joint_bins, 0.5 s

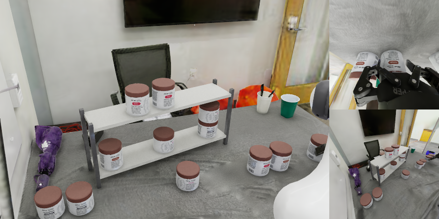R joints -43 54 -8 -85 69 150 -100, 545 -563 48, 57 -6 -82, 10 99 0, 88. Camera -259 433 843, 84 -26 -48, -29 -96 0

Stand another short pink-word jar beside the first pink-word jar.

130 85 116 95 113 115 138 255
